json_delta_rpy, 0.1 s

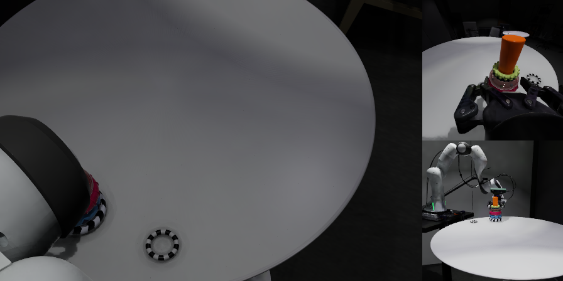R 563 77 93, 38 -83 -42, -91 -42 1, 88. Camera -2 -7 938, 55 -19 -81, -34 -94 -1

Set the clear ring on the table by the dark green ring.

{"arm": {"position": {"x": 1.7, "y": -2.7, "z": 0.3}}}
